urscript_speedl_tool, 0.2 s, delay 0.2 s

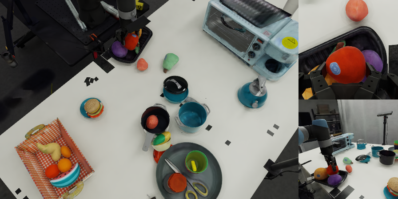R -91 884 777, 0 100 0, -77 0 -63, 71. Camera 971, 0 89 46, 100 0 0

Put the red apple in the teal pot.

speedl(in_tool([0.077, 0.007, -0.140, 0.00, 0.00, 0.00]), a=5)
rq_move(164)
